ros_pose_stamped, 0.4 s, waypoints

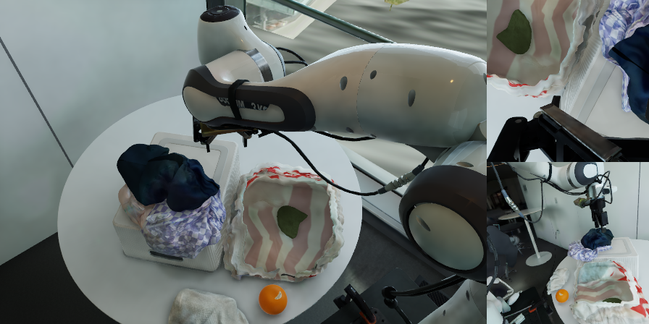R 592 67 336, 2 -2 -100, 35 94 -1, 86. Camera 60 336 969, 56 -33 -76, -51 -86 0
pose: {position: {x: 0.5918, y: 0.0675, z: 0.3358}, orientation: {x: 0.180, y: 0.984, z: -0.008, w: 0.011}}
gripper: {position: 0.0863}

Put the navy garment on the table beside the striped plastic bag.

pose: {position: {x: 0.6992, y: 0.1788, z: 0.3256}, orientation: {x: 0.026, y: 1.000, z: 0.001, w: -0.001}}
gripper: {position: 0.0866}
